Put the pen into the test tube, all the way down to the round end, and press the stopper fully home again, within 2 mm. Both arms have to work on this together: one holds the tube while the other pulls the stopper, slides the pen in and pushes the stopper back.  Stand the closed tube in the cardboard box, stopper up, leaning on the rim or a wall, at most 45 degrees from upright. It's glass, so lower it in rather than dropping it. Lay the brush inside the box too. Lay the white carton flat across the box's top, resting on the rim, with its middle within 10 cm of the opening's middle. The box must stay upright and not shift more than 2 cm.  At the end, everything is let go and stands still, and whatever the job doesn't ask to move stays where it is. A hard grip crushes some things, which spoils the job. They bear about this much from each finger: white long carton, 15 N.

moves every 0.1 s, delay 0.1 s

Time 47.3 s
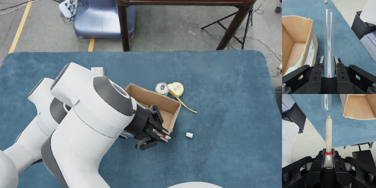C567 R517642275568570479531499595012e541557201 L486677284567571478469500405019e432556206

R498501497
R498501497
R499500498
hold
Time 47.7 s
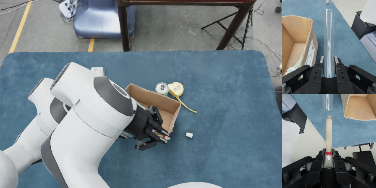C567 R516642274567571478532500595012e541557201 L486677284567571478469500405019e432556206

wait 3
R497504500
R494507501
R492510503
R494509503
R495509505
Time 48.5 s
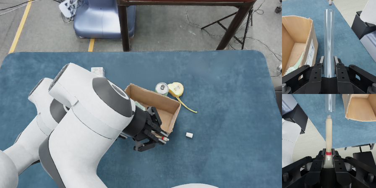C567 R515642274567571478531500595012e541557201 L486677284567571478469500405019e432556206

R496509505
R497509505
R497508506
R497508506
R497508506
R497506505
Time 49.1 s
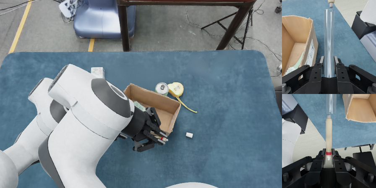C567 R515644274567571478531500595012e540557201 L486677284567571478469500405019e432556206

R498503504
R499499503
R499497502
R500497501
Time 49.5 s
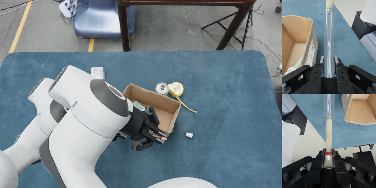C567 R514645275567570478531500595012e539558202 L486677284567571478469500405019e432556206

R500498500
R501499499
R501499498
R501499498
R501499498
R501499498
R501499498
R501499498
R501499498
R501499498
R501499498
R501499498
hold
R501499499499501501490
R501500499498501501490
R501500500496504502490
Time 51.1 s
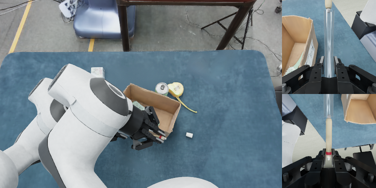C567 R514645275567571477532500595012e539558202 L486677284567571478469500405019e432556206

R501499501494506503490
R501499503492508504490
R500500506490510504490
R499502507487511504490
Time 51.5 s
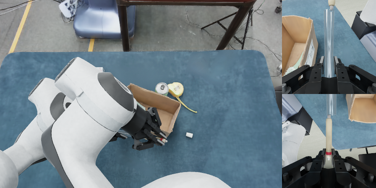C567 R515644273562572468540507591012e539558204 L486677284567571478469500405019e432556206

R498504509486512504490
R497506511485512504490
R497506512485513504490
R498506512485513504490
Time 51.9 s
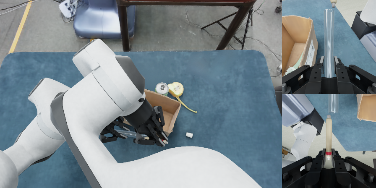C567 R515644272552569450551522583012e536560209 L486677284567571478469500405019e432556206

R498506511485513505490
R498506511486512504490
R498505511487511504490
R498505510489509503490
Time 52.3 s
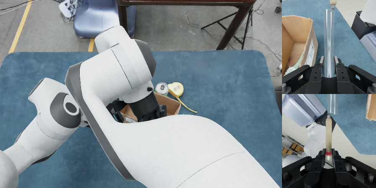C567 R515644273540563434561535571012e533563216 L486677284567571478469500405019e432556206

R498505510490508503490
R498505509492506502490
R498505508494504502490
R498504508496502501490
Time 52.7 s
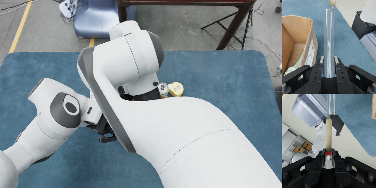C567 R515644273532558426566543562012e531566220 L486677284567571478469500405019e432556206

R498504508
R498504507
R499505507
R499505507
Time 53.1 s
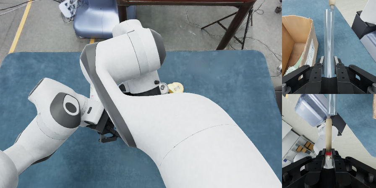C567 R515644273531558425566544561012e531567222 L486677284567571478469500405019e432556206

R499505507
R499505506
R499503504
hold
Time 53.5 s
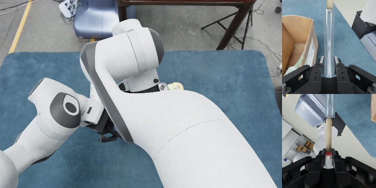C567 R514646275532557424566544561012e530568223 L485677284567571478469500405019e432556206

R501498499
R501496498
R501496497
R501497497
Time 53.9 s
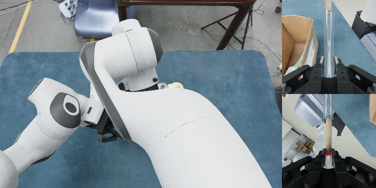C567 R514646276532557424566544561012e529569224 L486677284567571478469500405019e432556206

R501498497
R501499497
R501499497
R501499497
R501499497
R501500497
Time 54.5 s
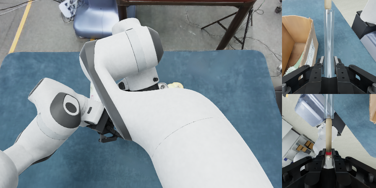C567 R514645276532557424566544561012e529569224 L486677284567571478469500405019e432556206

R500501497
R500502498
R500502499
R500502500
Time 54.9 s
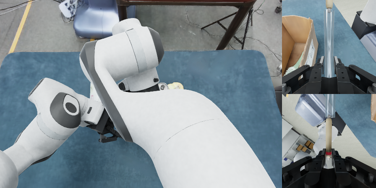C567 R514645275532557424566545561012e530568223 L486677284567571478469500405019e432556206

R500502501
R500502502
R500501502
R500501502
R501502502
R502503502
R502503502
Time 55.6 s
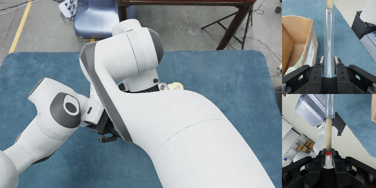C567 R514645275532557424566545561012e530568223 L486677284567571478469500405019e432556206

R501503501
R499504501
R498504502
R496506502
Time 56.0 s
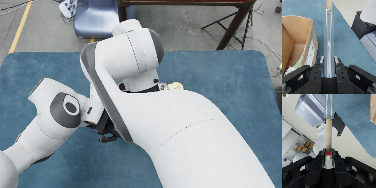C567 R514646275531557424566544561012e530568223 L486677284567571478469500405019e432556206

R494507503
R493508503
R492509503
R491511504
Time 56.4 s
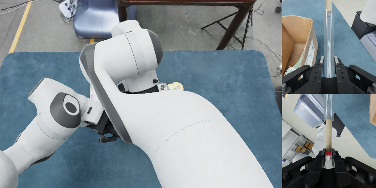C567 R514647275532558425565544562012e529568223 L486677284567571478469500405019e432556206

R490511504
R489512505
R489512505
R489511506
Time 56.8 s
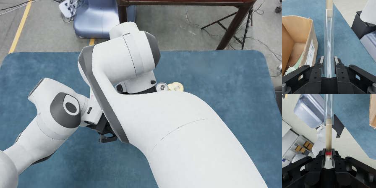C567 R513649276532558425565544562012e528569224 L486677284567571478469500405019e432556206

R488510506
R488510507
R488510507
R487510507
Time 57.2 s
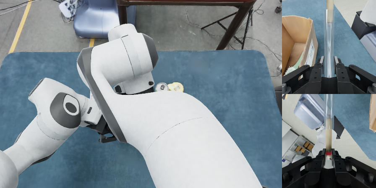C567 R511651276532558425565544562012e528570224 L486677284567571478468500405019e432556206

R487511508
R487511508
R487511508
R486511508
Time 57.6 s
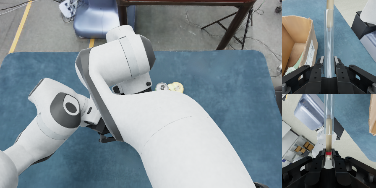C567 R510652276532558425565544562012e526571225 L486677284567571478468500405019e432556206

R487510508
R487510508
R486511508
R487510508
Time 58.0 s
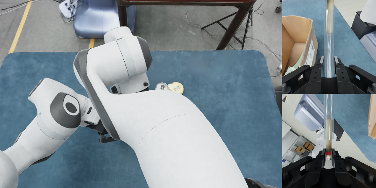C567 R508654277532558425565544562012e525572226 L486677284567571478468500405019e432556206

R489508507
R491506506
R492505506
R492504506
